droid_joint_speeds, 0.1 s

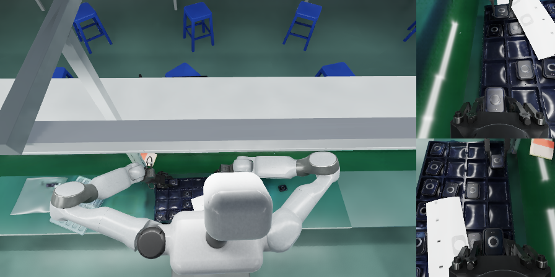R joints 33 43 -94 117 58 -31 -17, 346 -10 142, 3 47 -88, 100 3 6, 39. L joints 132 22 -60 -105 -39 -3 29, 360 216 117, 10 -59 -80, -99 -3 -10, 39. Camera -95 41 1456, 49 -3 -87, -3 -100 1

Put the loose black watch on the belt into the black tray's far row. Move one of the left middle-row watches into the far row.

[-0.23, 0.62, 0.20, -0.36, 0.41, -0.18, 0.45, 0.69, 0.00, 0.00, 0.00, 0.00, 0.00, 0.00, 0.00, 0.69]
